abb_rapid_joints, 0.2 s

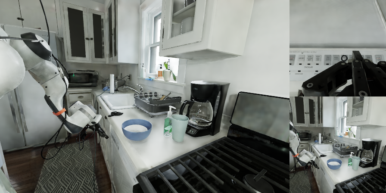R joints 61 71 -36 -103 -27 176 109, 597 236 -143, 49 -30 -82, 51 86 -1, 0. Camera 16 -403 365, 85 47 -21, 49 -87 4
MoveAbsJ [61.5,71.4,-36.0,-103.4,-27.5,176.4,109.0], vmax, fine, tool0;
g_MoveTo 0.0;

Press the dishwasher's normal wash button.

MoveAbsJ [62.2,73.8,-37.7,-102.7,-26.6,176.6,111.0], vmax, fine, tool0;
